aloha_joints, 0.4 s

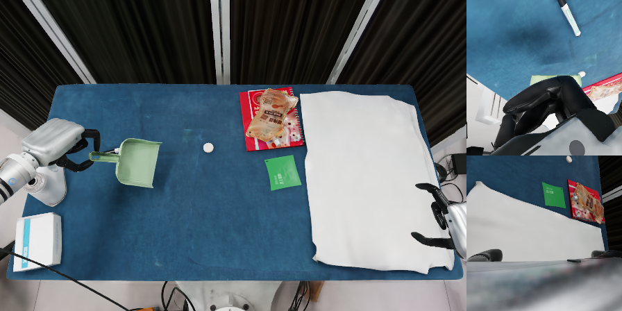R joints 5 -59 1 -90 -93 86 13, 329 -402 203, 39 63 -68, 85 4 53, 100, tips -30 73 137, -36 156 139, -42 82 97, -58 80 89, -63 82 58. L joints -9 -69 -73 -86 42 -20 55, 450 314 205, -4 -48 -87, 92 -36 15, 21, tips 7 94 117, 23 112 142, 29 81 92, 42 78 76, 60 72 74. Camera 190 -3 854, 38 0 -93, 1 -100 0
[-0.155, -1.205, -1.277, -1.498, 0.741, -0.355, 0.954, 0.22, 0.007, 0.094, 0.117, 0.023, 0.112, 0.142, 0.029, 0.081, 0.092, 0.042, 0.078, 0.076, 0.060, 0.072, 0.074, 0.091, -1.023, 0.021, -1.575, -1.631, 1.499, 0.222, 1.00, -0.030, 0.073, 0.137, -0.036, 0.156, 0.139, -0.042, 0.082, 0.097, -0.058, 0.080, 0.089, -0.063, 0.082, 0.058]

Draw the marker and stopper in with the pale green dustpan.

[-0.007, -1.283, -1.150, -1.698, 0.699, -0.083, 0.840, 0.00, 0.007, 0.094, 0.118, 0.023, 0.112, 0.142, 0.029, 0.081, 0.092, 0.042, 0.078, 0.076, 0.060, 0.072, 0.074, 0.091, -1.023, 0.021, -1.575, -1.631, 1.499, 0.222, 1.00, -0.030, 0.073, 0.137, -0.036, 0.156, 0.139, -0.042, 0.082, 0.097, -0.058, 0.080, 0.089, -0.063, 0.082, 0.058]
